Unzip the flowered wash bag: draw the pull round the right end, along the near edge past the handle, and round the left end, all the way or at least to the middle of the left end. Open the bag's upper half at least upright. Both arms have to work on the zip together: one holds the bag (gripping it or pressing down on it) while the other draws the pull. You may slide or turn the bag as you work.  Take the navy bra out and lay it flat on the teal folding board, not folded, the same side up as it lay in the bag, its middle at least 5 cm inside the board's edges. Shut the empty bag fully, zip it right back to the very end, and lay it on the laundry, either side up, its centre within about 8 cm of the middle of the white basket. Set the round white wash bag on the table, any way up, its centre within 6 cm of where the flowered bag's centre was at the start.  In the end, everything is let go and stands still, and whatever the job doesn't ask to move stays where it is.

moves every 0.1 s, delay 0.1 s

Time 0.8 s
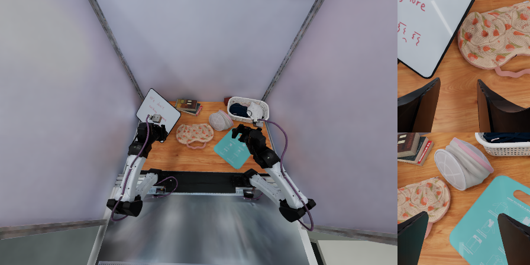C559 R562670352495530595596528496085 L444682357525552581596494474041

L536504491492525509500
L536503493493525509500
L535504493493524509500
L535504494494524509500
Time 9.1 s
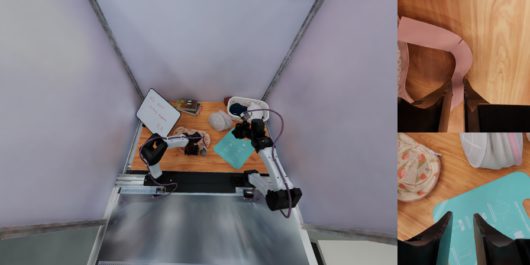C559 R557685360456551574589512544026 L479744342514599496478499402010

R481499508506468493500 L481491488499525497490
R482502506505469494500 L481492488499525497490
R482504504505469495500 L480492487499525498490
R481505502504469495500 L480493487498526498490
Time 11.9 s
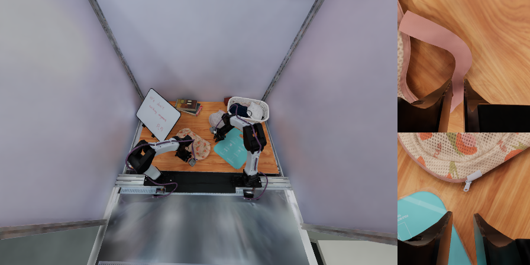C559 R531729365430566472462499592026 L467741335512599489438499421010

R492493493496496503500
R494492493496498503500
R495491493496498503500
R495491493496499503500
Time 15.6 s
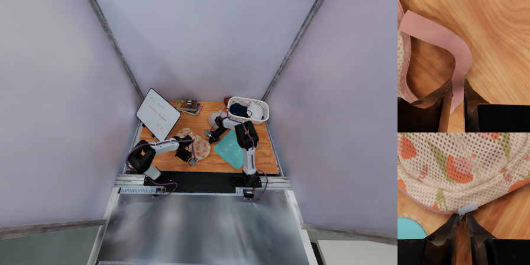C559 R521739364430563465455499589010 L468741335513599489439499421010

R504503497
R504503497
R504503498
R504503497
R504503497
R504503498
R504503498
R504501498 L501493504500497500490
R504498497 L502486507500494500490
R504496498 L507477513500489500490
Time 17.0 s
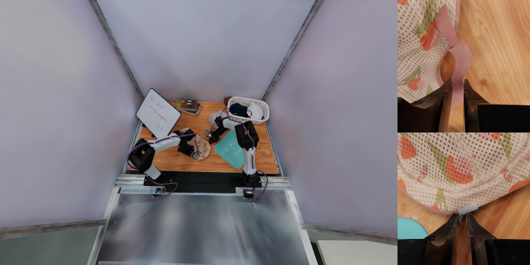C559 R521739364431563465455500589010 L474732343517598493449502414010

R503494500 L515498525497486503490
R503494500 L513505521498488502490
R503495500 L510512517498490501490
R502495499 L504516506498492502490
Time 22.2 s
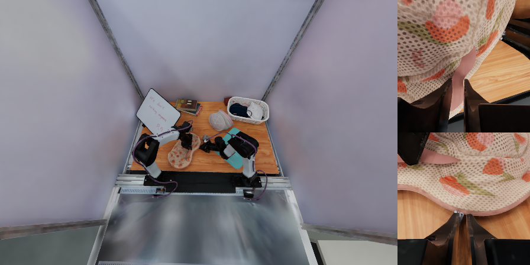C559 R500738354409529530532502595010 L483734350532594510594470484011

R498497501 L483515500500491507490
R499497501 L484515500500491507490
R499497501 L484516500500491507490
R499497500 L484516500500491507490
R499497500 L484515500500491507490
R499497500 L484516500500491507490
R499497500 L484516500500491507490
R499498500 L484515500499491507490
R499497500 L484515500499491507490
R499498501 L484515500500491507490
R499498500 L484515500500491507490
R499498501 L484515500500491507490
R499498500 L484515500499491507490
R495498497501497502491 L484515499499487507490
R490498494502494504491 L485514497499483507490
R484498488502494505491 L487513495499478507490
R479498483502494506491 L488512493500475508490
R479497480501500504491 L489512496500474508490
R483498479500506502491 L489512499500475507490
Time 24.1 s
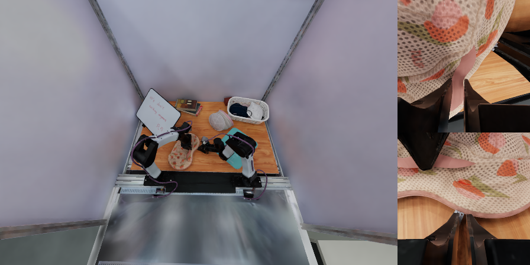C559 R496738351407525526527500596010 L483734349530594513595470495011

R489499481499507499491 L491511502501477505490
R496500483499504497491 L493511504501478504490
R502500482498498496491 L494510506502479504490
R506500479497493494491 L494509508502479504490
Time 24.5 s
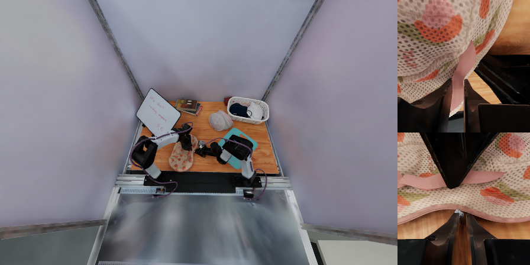C559 R492738345407525529529499596010 L483734348527595515596471507011

R510502473496489492491 L495509510503480504490
R514506467495486489491 L496509512503480505490
R519510461494485486491 L498509514504480506490
R524514457493485483491 L498508516504481507490
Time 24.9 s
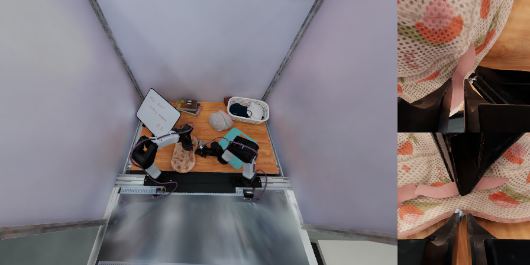C559 R493734342407527525525497597010 L485734348526595517594471517010

R526517454492488481491 L499508519504480508490
R528520452491490480491 L498508522504480509490
R527521451491493480491 L498508523504480511490
R525520453490496481491 L500508524504479512490
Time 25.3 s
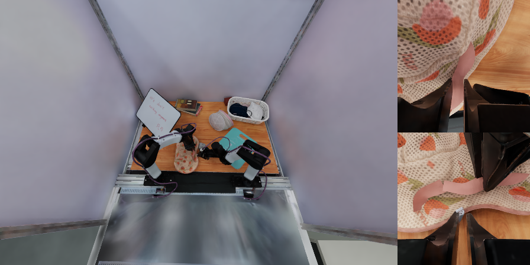C559 R498733335410538519519495598010 L489734348523596517593473524010

R522520456490500481491 L505507526504478512490
R522519461490504481491 L508507527503478512490
R520519467490513483491 L510507525503478512490
R518517472491521485491 L512507524503479511491
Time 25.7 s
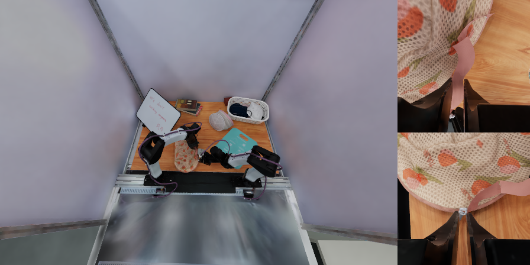C559 R500734323415550516516496599010 L493734352514597517592481533010

R513514477492527488491 L514507521503481509491
R510511484493531490491 L514508520503482508491
R507508492494535492491 L514508519503484507491
R504505497495537494491 L513508518502485506491
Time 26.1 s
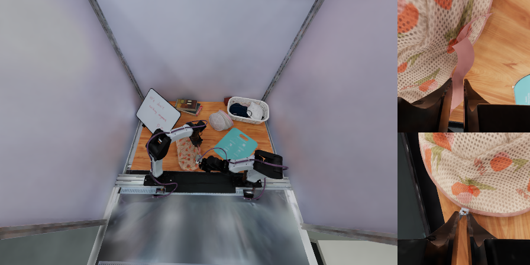C559 R501737313424559525530498595010 L498733356504598517589489543010

R498502500496538496491 L508509515502487506491
R496503502497538496491 L504509513502488506491
R494504504498538496491 L500510510502489506491
R494503504498538497491 L497510509502490506491
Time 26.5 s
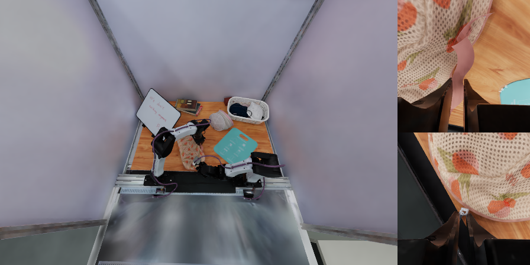C559 R497737308435563542554500584010 L501733359500599515586492550010

R493503505499538497491 L496510508502491506491
R493503505499537497491 L495511507502491506491
R492503505500535497491 L494511506502491506491
R494503506500532497491 L493511506502491506491
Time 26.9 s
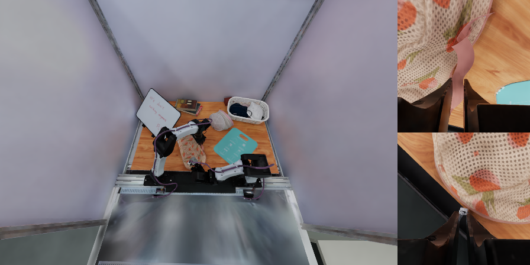C559 R490737306450565558576501565010 L502733359498599514585494552010

R497503506501527497491 L493511506502491506491
R500502506501523497491 L493511505502492506491
R502502506501519497491 L492511505502492506491
R502501506502516497491 L492511504501493506491
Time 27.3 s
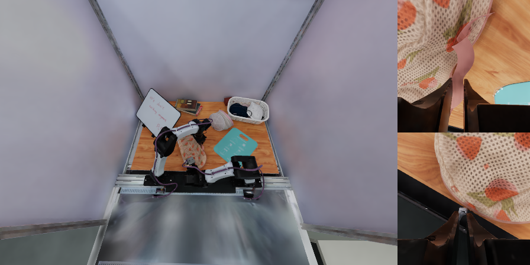C559 R485737307465566566589501546010 L503733359497599514584495554010

R502500505502514497491 L491511504501493506491
R501500505502513497491 L491511503501494506491
R500500505503512497491 L491511503501494506491
R502500505503510497491 L491511503501495506491
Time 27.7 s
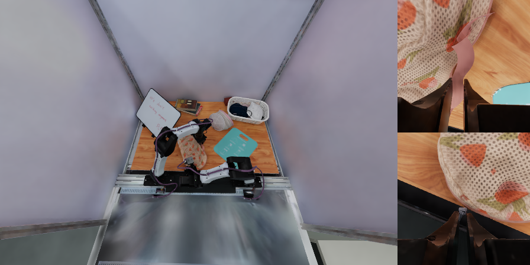C559 R483737307473567569593501535010 L503733359496599514583495556010

R504500505503507497491 L491511503501495506491
R506499504503504497491 L491511503501495506491
R506498504503503497491 L491511503501495506491
R505498504503503497491 L491511503501495506491
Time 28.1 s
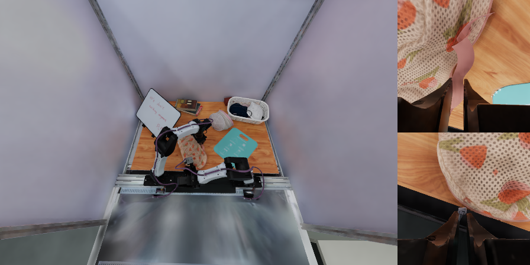C559 R482738307476567570595501531010 L503733360496599514583496556010

R505498504503502497491 L491511503501495505491
R504499504503502497491 L490511503501495505491
R504500504503501497491 L490511503501495505491
R504500504503501497491 L490511502501496505491
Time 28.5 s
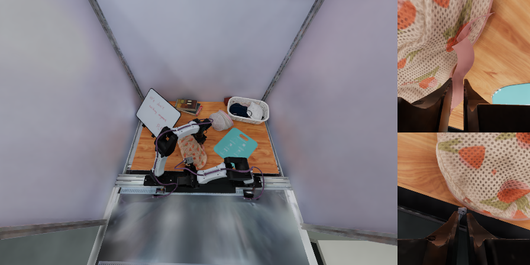C559 R482737307478567571596501529010 L503733360496599514583496556010

R504499504503500498491 L491511503501496505491
R503499504503500498491 L490511503501495505491
R502499503 L490511502501496505491
R502499503 L490511502501496505491
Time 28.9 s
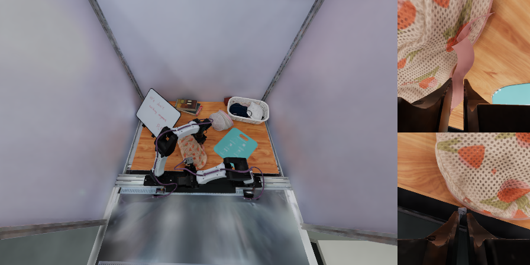C559 R482738307479567571596501528010 L503733360496599514583496556010

R502499503 L490511503501496505491
R502499503 L490511502501496505491
R502499503 L491511502501496505491
R502499503 L490511502501496505491
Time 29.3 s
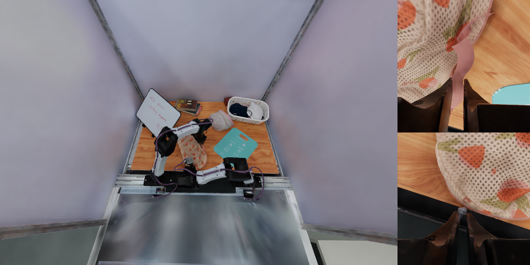C559 R482737307479566572596500528010 L503733360496599514582496556010

R502499503 L490511503501496505491
R502500502 L490511502501496505491
R502500502 L490511502501496505491
R502500502 L490511502501496505491
R501500502 L491511502501496505491
R501500502 L490511502501496505491
L490511502501496505491
L491511502501496505491
R501500500500500500517 L490511502501496505508
R500500500500500500517 L490511502501496505500
R500500499500500500515 L490511502501496505500
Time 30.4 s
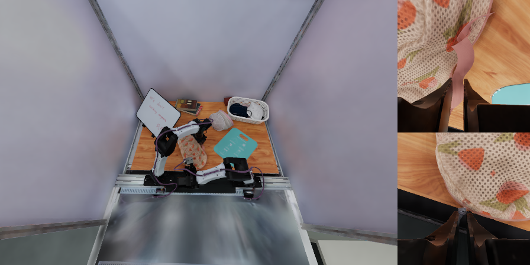C559 R483737308479565573596498529017 L503733360496599514582496557010

R498501498 L490511502501496506500
R498501494497500502500 L494507502501497506500
R498500491497501502500 L498501501500498506500
R499498486497501502500 L507497501500499506500
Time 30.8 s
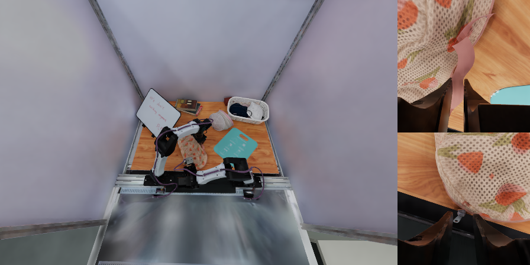C559 R483737308480564574596497529026 L503733360495599514581496558010

R501496481497500502500 L515493501500501506500
R506491477497501502540 L528493501501504504500
R513487477497502502540 L540492498501507502500
R512486483497502503540 L536493496501507500500
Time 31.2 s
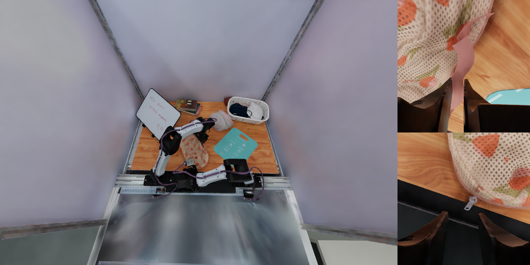C559 R485737304480565573595495530051 L507733362489598514581501558011

R517480485497504504516 L539493493500509499500
R522475486496505505511 L539493492499511500500
R523479488496504504500 L534493493498510500500
R530481489496504503500 L534485487499513497500
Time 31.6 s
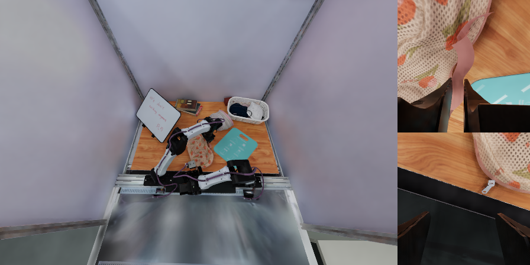C559 R488732300481566573596496528079 L519733363489598516585500553010

R536485490496505501500 L530476480499515497500
R533489492496505500500 L524473481499514496500
R534488491495505500500 L513462480500512494500
R536488491494505500500 L496456479501510492500
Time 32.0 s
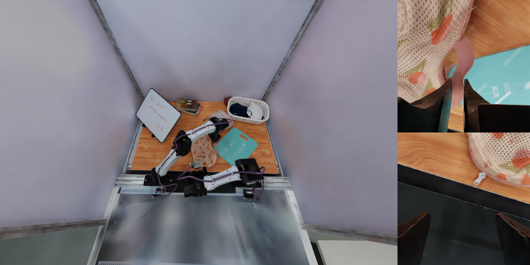C559 R495727298482566573597498526079 L528730362494598520589497546010

R535491492494505499500 L489455481501508492500
R536490491494505499500 L485442485503507487500
R536491490493505499500 L486435491506506482500
R537494491493505498500 L483443491505505483500
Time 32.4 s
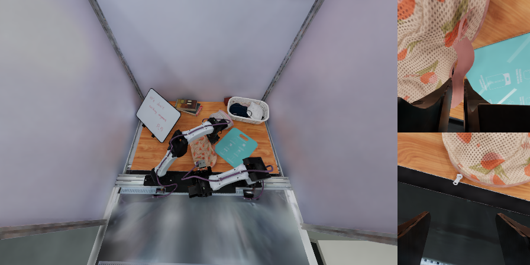C559 R502722298483566573597499523079 L524724357496598520590495542010

R539493491493505498500 L479446491505506482500
R539493492493506498500 L477449494506506482500
R539495492493505498500 L477455494506506483500
R540494492493505498500 L475454493507507482500
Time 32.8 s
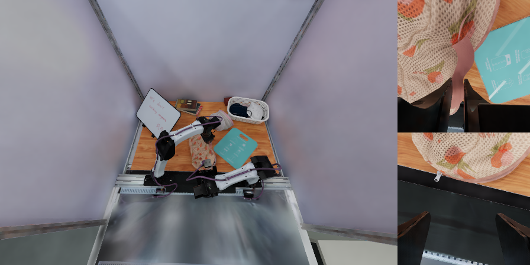C559 R510718297485568572598500520079 L515713354507597523589483542010

R541494493493506497500 L474455493508507482500
R539494493493506497500 L474460492508507483500
R529498505492505496500 L472461492508507483500
R520503516492503496500 L471463491509508482500
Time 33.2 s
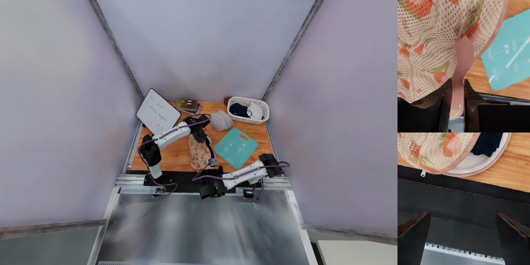C559 R517713296486570570598501518079 L505704352519594528587471540010

R512506521492501496500 L472467492508508483500
R506507525491499496500 L469471491509508483500
R499507523490497497500 L469475491509509483500
R496507521490496498500 L470481490509509484500
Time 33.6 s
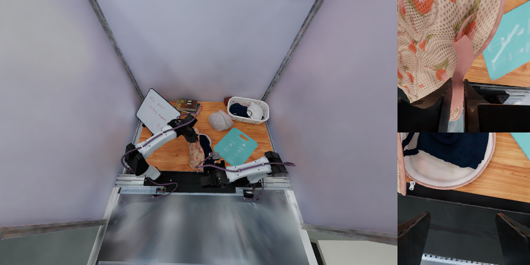C559 R520712305491572568599499514079 L494698349530590532582459539010

R494506523490495499500 L469483489509510484500
R492506524489494499500 L470484489510510484500
R491505524489494500500 L472485490510511485500
R488504527489493501500 L471486489511511485500
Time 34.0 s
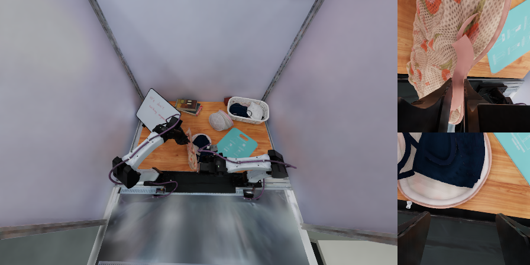C559 R520713315495576565599496513079 L480697346539585535577449538010

R484502529489492502500 L471486489511512485500
R480500530489492504500 L472488489511512486500
R476499533489492504500 L486487491510513489500
R475499533489491505500 L500489491509513492500
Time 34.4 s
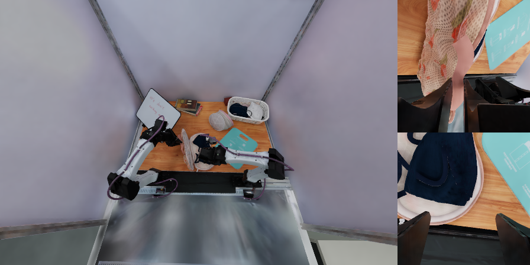C559 R520713327497581559599493514079 L468696345547579540571440536010

R475499532490492505500 L509491490506513495500
R478499521492492505500 L510492491505511495500
R479498516493493506500 L509491492505510495500
R481498513493493506500 L509491492505509495500
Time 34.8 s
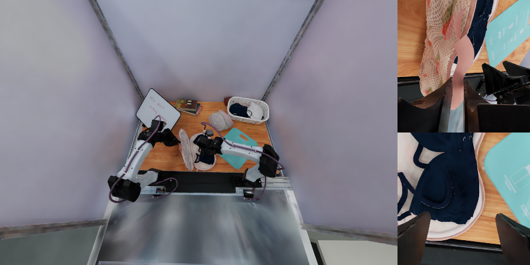C559 R518713338497585553598492518079 L466696345549577540571438533010

R482498515493495506500 L508492493504508495500
R483498514494496506500 L507493495503506496500
R483499510495496506500 L505496497502504497500
R484499507495496507500 L503498499
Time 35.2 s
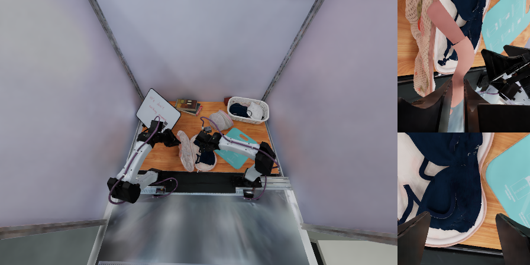C559 R516713343496587550598492521079 L468694343555574539571434525010

R485498507495497507500
R485498508496498507500
R485498508496498507500
R486499506496498506500
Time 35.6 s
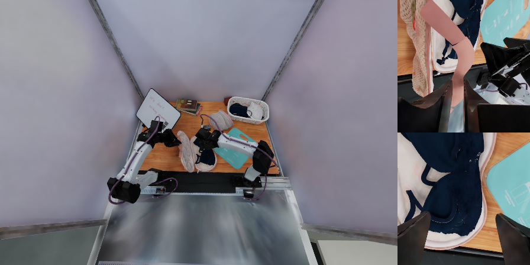C559 R515713346496587548597493522079 L468694343556573538571434524010

R487499503496498506500
R487499501497498506500
R488499498497498506500
R489499498497499506500
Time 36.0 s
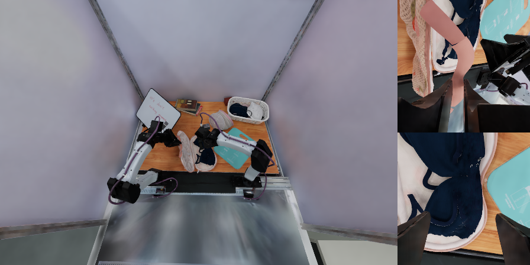C559 R514713347495588548597493523079 L469694343556573538571433524010

R489499498497499506500
R489499498497499507500
R490499499497499506500
R492499500498499505500
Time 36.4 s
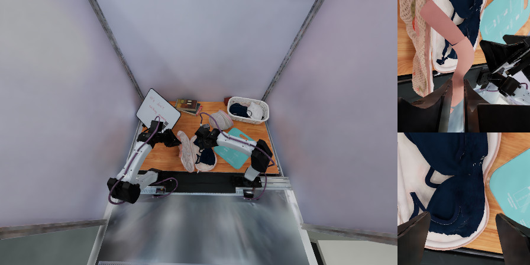C559 R513713347493589546597495523079 L469694343556573538571433524010

R494498501499500504500
R496499501
R498499501
hold
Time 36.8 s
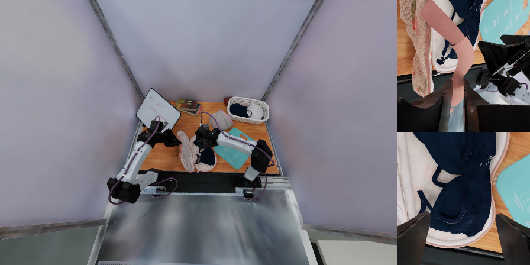C559 R512713347490589544597499524079 L469694343556573538571433524010

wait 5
R505512503497501498500
R510524506494502498500
R513537508491503497500
R513545505490502497500
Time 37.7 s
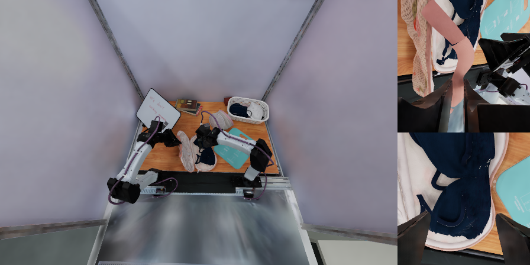C559 R513714349490590543598500521079 L468694343556573539571434524010

R513547499490500496500
R509536495492498497500
R505530494495498499500
R503526494497498500500
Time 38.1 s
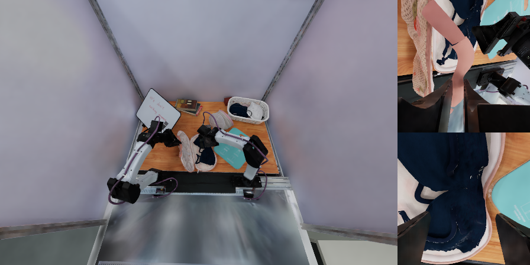C559 R515725352494593537598499518079 L468694343556574539571434524010

R503527492497498499500
R504523492497498498500
R504521493497498498500
R505519493497498498500
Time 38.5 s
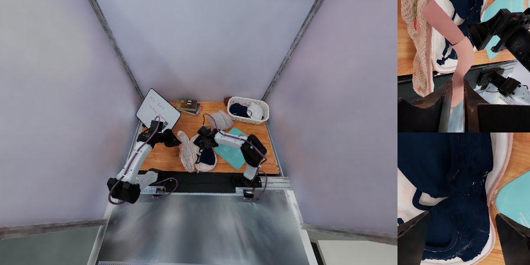C559 R515729352493593537598500519079 L468694343556574539571434524010

R506520492497498498500
R507521491497498497500
R507521491497498497500
R507521491497498497500
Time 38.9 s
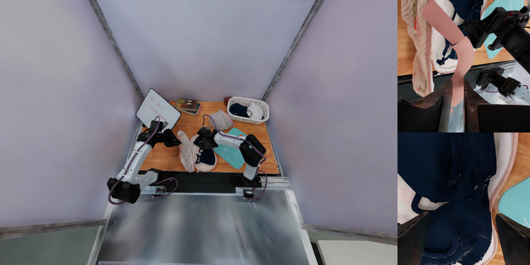C559 R515732352492593537598501519079 L468694343556574539571434524010

R507518492497498497495
R507515491497498497495
R507512491497498497492
R507511491497499497492
